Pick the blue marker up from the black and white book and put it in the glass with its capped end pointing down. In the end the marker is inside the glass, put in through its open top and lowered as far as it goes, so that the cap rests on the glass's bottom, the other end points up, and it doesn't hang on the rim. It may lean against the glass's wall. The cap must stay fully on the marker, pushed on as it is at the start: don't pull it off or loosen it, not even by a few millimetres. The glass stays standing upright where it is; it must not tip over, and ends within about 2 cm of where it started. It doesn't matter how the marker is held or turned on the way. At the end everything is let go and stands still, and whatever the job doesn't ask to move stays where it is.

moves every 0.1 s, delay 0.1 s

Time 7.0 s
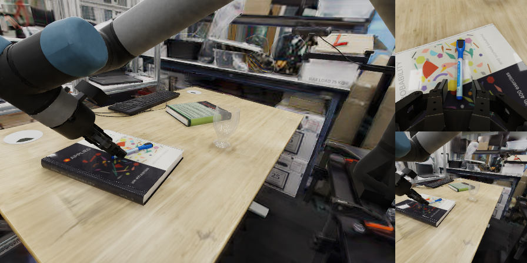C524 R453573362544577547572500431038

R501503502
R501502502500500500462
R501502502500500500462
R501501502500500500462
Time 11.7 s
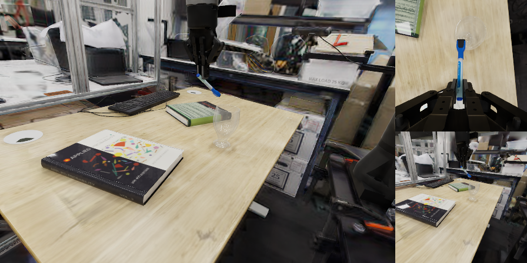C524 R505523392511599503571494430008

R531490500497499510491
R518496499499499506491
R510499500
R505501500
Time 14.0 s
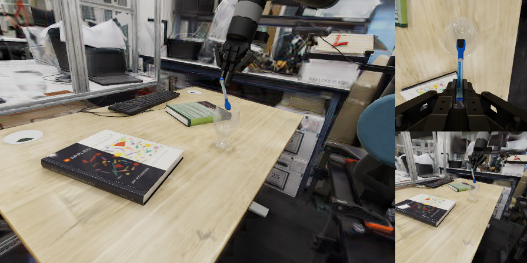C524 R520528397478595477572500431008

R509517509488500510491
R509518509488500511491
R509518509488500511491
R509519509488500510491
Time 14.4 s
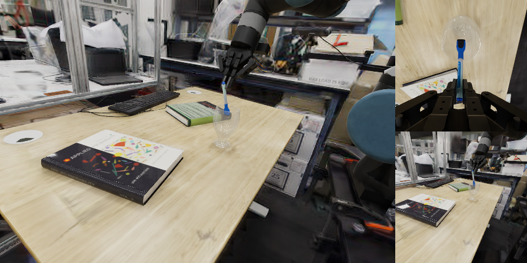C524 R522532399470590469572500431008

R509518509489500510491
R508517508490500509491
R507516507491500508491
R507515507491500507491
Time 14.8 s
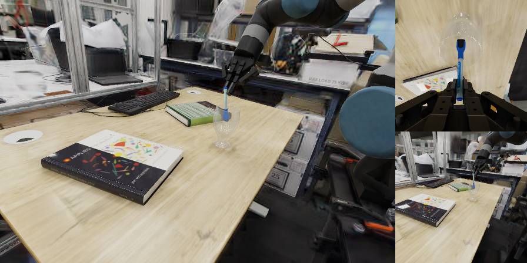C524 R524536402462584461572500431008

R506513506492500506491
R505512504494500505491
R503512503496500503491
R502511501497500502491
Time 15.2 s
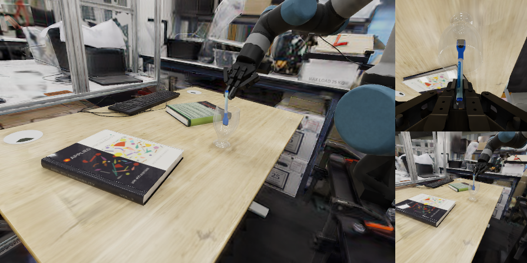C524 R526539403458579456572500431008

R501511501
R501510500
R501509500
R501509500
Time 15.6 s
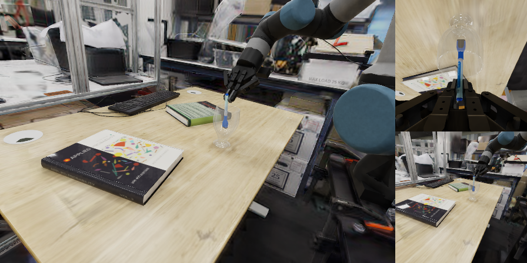C524 R526542404457578455572500431008

R501508500499500501491
R500507500
R500507500
R500506500
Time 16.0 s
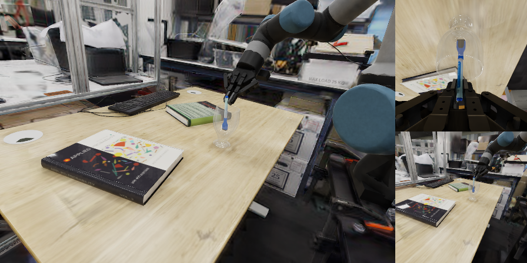C524 R526544404457578454572500431008

R500506500
R500505501
R500505501
R500505501
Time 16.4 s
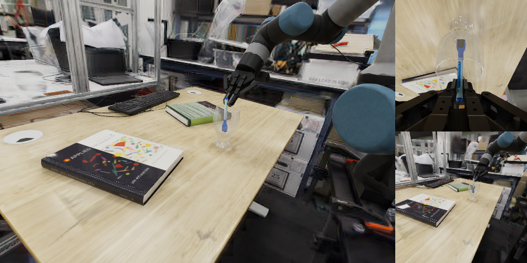C524 R526545404456577454572500431008

R500505500
R501505500499500501491
R501505500
R501505500
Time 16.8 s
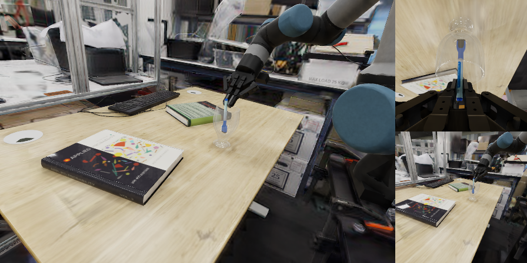C524 R526546404456577454572500431008

R500504500
R500504500
R500503500
R500502500
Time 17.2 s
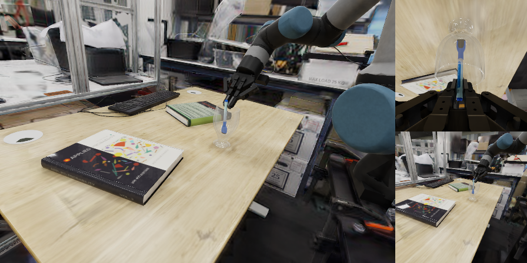C524 R526547404456577454572500431008

hold
hold
hold
R500501500500500500514
R500500500500500500512
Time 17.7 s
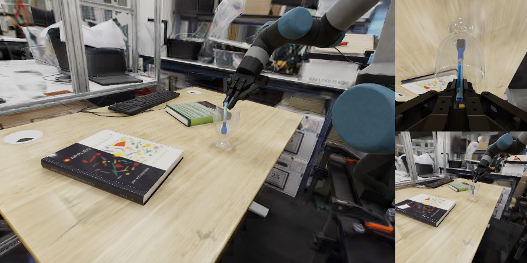C524 R526547404456577454572500431008

R500500500500500500512
R500500500500500500512
hold
hold
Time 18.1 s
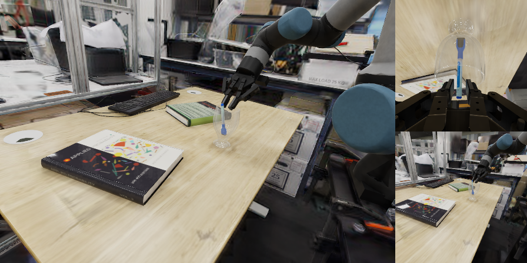C524 R526547404456577454572500431020

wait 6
R502494502
R504489504
R505484506
R506480508
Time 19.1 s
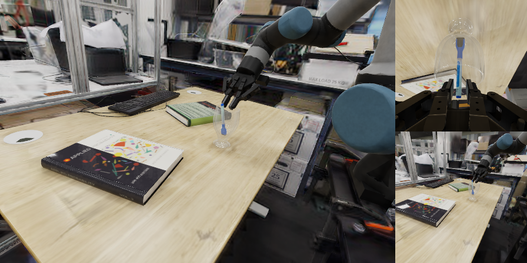C524 R527547404455576453572500431020

R507477509
R507476510500500500530
R508476510500500500530
R508475510501500500530
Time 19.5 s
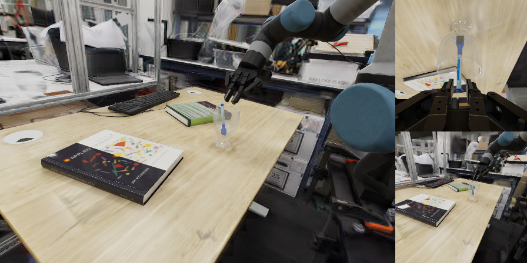C524 R528542406455576453572500431021

R508475510501500500529
R508475510501500500515
R507476510
R506481507
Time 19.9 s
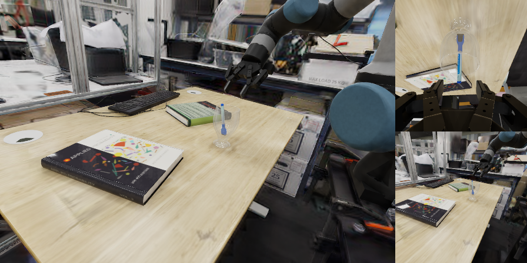C524 R530537408455576453572500431050

R504487505
R502491504
R501495503
R501496502
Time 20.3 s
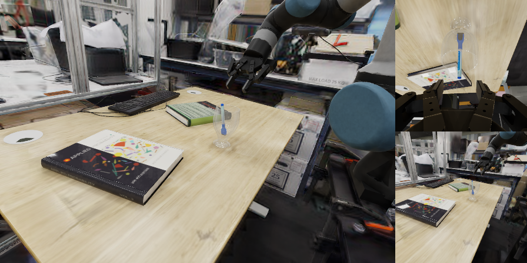C524 R531534409455576453572500431050

R501497502
R500497501
R500498501
hold
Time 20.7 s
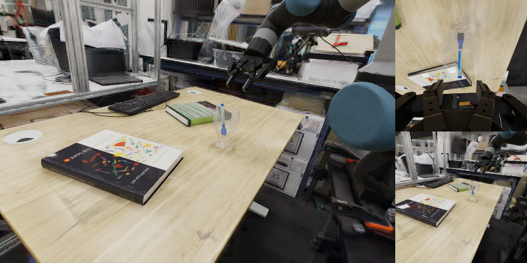C524 R531533409455576453572500431050

hold
hold
hold
hold
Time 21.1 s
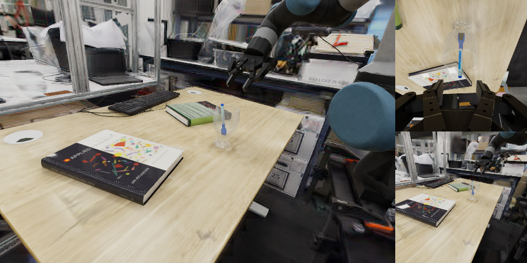C524 R531533409455576454572500431050

hold
hold
hold
hold
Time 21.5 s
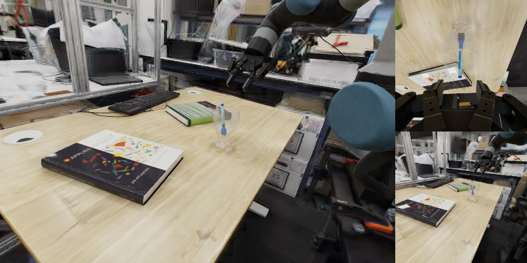C524 R531533409455576454572500431050

hold
hold
hold
hold
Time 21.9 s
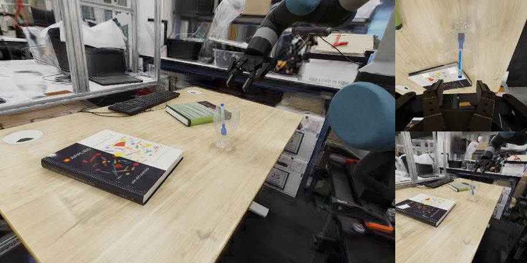C524 R531533409455577454572500431050

done
